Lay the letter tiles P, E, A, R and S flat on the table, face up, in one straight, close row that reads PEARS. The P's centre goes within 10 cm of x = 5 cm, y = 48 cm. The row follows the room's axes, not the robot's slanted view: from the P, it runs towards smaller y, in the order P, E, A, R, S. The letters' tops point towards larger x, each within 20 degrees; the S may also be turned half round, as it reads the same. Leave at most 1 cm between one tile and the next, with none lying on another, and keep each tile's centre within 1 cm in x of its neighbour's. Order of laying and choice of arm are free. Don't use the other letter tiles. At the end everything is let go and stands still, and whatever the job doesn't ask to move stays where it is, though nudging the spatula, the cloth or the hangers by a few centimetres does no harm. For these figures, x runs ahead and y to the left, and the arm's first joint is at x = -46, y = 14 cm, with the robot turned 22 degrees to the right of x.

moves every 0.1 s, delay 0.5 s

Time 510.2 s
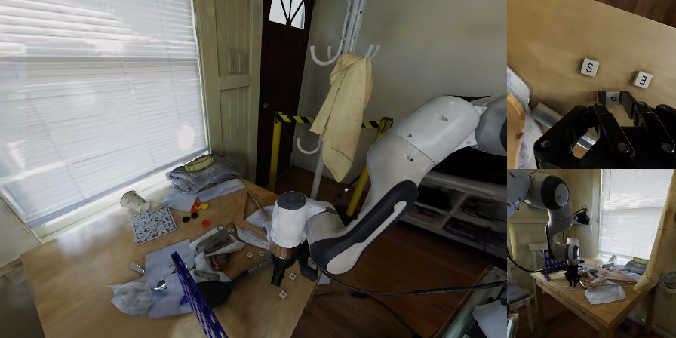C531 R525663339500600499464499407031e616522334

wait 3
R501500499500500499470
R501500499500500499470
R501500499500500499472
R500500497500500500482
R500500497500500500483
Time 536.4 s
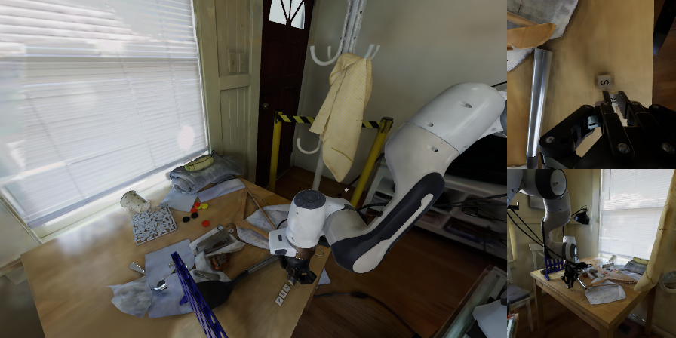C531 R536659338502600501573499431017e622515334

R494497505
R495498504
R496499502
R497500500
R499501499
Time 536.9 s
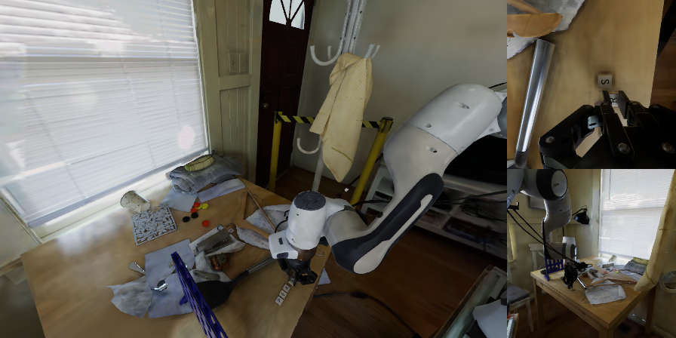C531 R536659337501600500578499437017e622516335

hold
hold
hold
hold
hold
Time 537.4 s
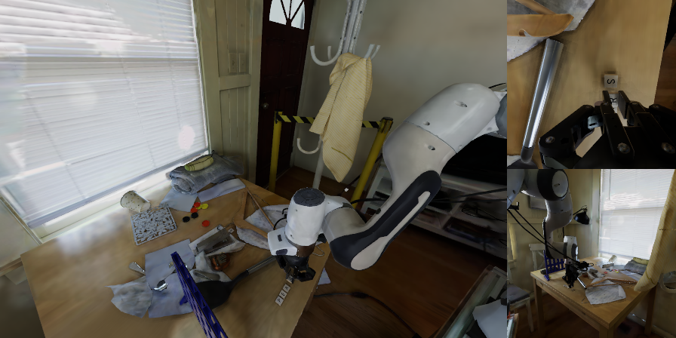C531 R535659339500600500579500439017e623516336

R501503500
R501507499
R501509499
R501509499
R500508500
R499506502
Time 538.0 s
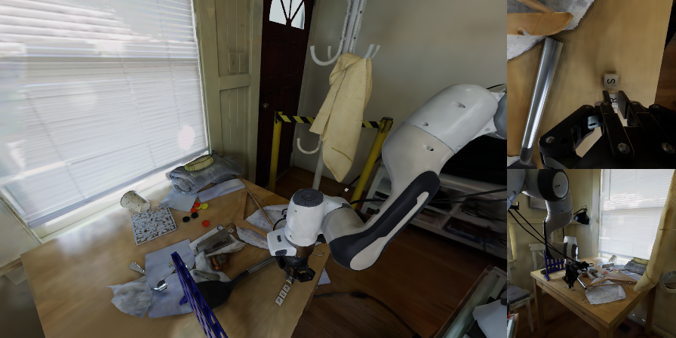C531 R535659338501600499579499439017e623516336

R498504502
R497502503
R497502502
R498502502
R498502502
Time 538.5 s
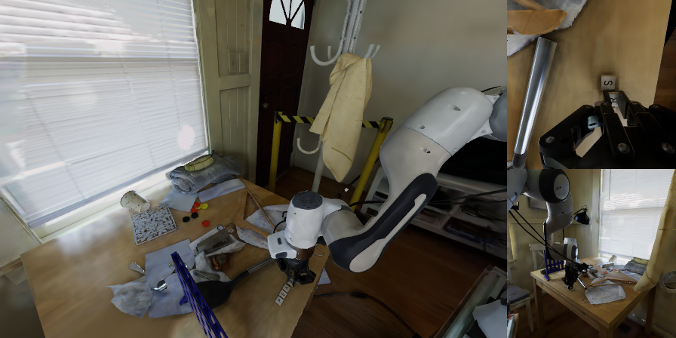C531 R536661337502600498579498439017e622517337

R498502501
R498501500
hold
hold
hold
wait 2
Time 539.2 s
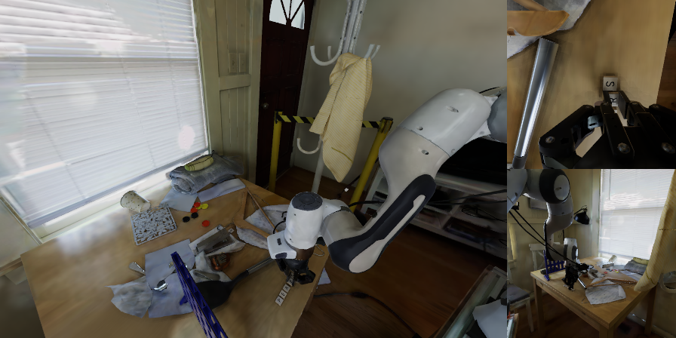C531 R536662338501600499579498439017e621518337

hold
R501500500500500500514
R501500500500500500513
R501500500500500500513
R501500500500500500505
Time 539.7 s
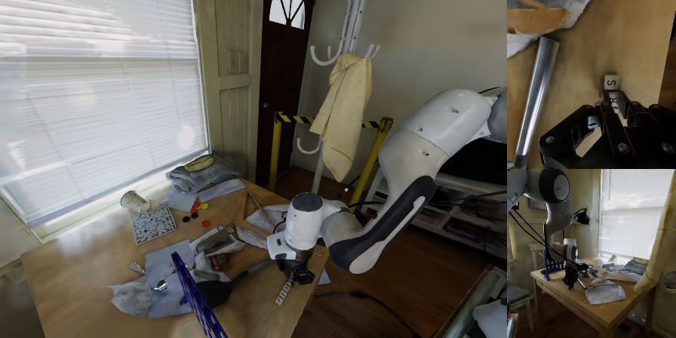C531 R535662338501600500579499439017e621518336

hold
hold
hold
hold
hold
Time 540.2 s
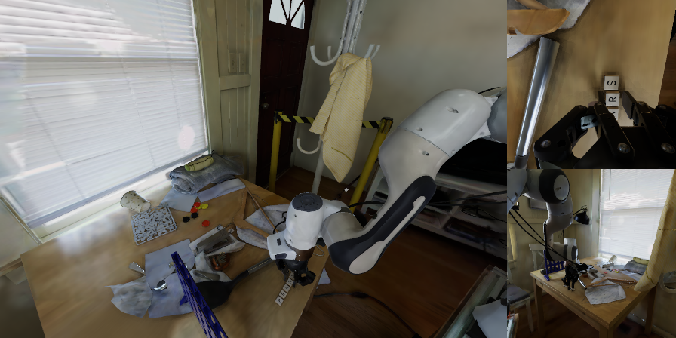C531 R535662338501600500579499439030e621518336

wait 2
R501487500
R501474500
R501457500500500500540
R502443499500500500540
R507442499500500499540
R511446499499499498540
R513460498499499497538
R514472498498499497529
R513484497498498497521
R512490496498498497512
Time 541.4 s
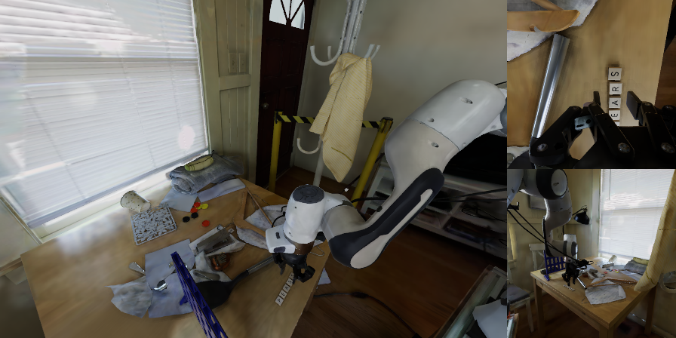C531 R532653339498600501578502438046e624514335

R510493496498498498500
R509493496498498498500
R508492497498498498500
R508492497498498498500
R507492498
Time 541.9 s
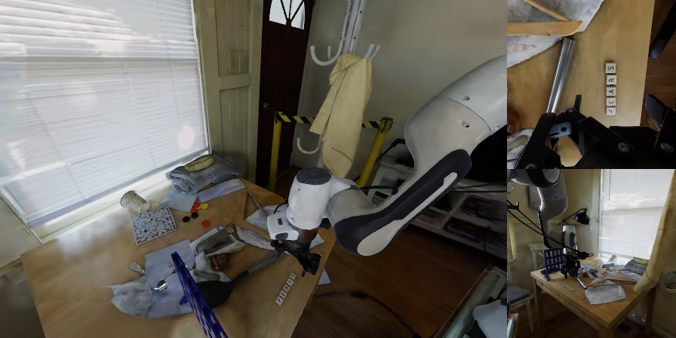C531 R533642339498600502578502437087e629508331

R506494499
R504496500
R502499500
hold
R499502500
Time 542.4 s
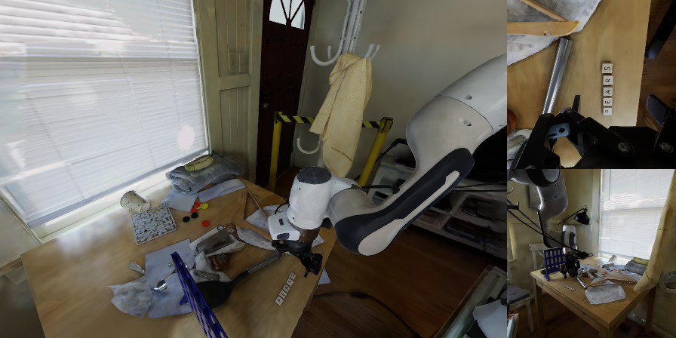C531 R534642338500600501578501438088e630507331

R498502500
R498501500
R498501500
R498501500
R498501500
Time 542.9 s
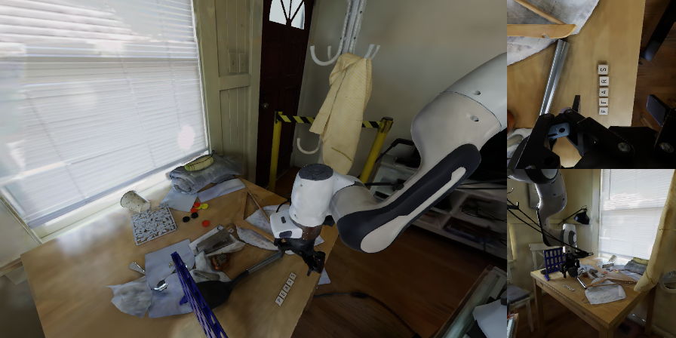C531 R536640338501600500579500439088e631506331

R498501500
R498501500
R498501500
R498501500
R498501500
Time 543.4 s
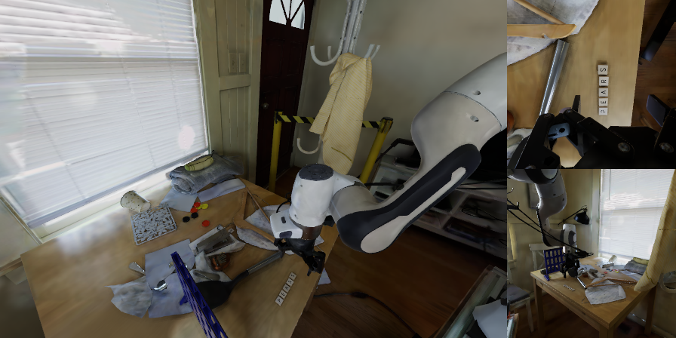C531 R536640338501600500579500439088e631506331

R498501500
R498501500
R498501500
R498501500
R498501500
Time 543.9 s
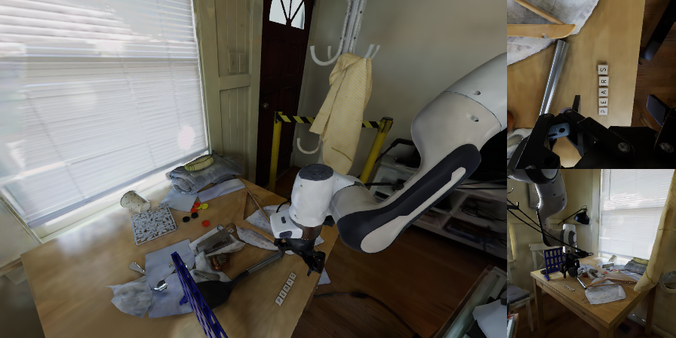C531 R536640338501600500579500439088e631506331

R498501500
R498501500
done
